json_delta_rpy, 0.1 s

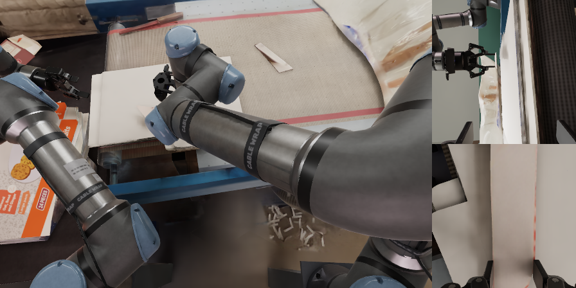R 493 91 70, 0 -1 -100, 99 -10 0, 46. L 612 510 47, -17 -98 -8, 2 8 -100, 88. Camera 73 -6 760, 42 4 -90, 4 -100 -2

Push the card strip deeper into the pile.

{"right": {"position": {"x": -25.3, "y": 25.8, "z": -1.7}, "rotation": {"roll": 0.1, "pitch": 0.0, "yaw": 0.9}, "grip": 0.06}}
